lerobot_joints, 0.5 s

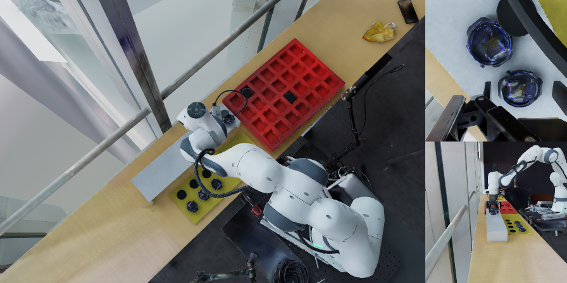R joints 31 44 -24 -92 24 132 -60, 678 124 87, -1 0 -100, -84 55 1, 74. Camera 341 362 1466, 20 -19 -96, -67 -74 1
{"j1.pos": 30.9, "j2.pos": 44.0, "j3.pos": -24.4, "j4.pos": -92.3, "j5.pos": 23.7, "j6.pos": 132.1, "j7.pos": -60.3, "grip.pos": 84}

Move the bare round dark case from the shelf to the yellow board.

{"j1.pos": 30.8, "j2.pos": 44.8, "j3.pos": -24.1, "j4.pos": -92.1, "j5.pos": 23.6, "j6.pos": 133.4, "j7.pos": -60.1, "grip.pos": 38}
